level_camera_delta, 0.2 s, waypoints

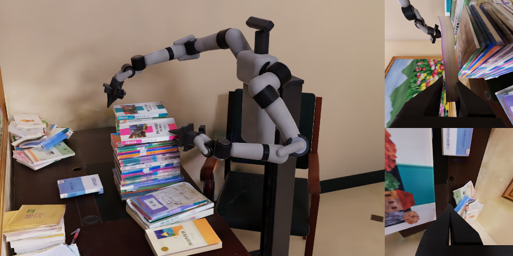R -396 642 2071, -39 92 -9, -86 -39 -34, 0. L -84 662 1740, -80 6 60, 5 100 -3, 22. Camera 967, 0 34 94, 100 0 0

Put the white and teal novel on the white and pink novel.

R502514500501500500500 L502494475502495502478
